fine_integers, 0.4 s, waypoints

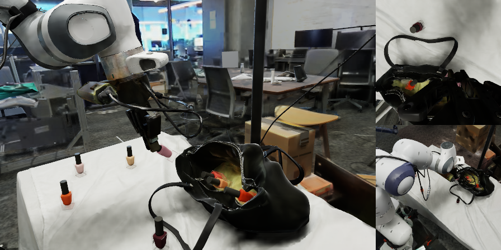R 550 44 192, 21 -8 -98, -1 100 -8, 17. Camera 319 -477 421, 51 80 -31, 84 -55 -4
55027,4380,19236,-255,29324,-1196,1718

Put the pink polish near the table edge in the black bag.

60453,-2644,19606,-1006,27430,-1693,23
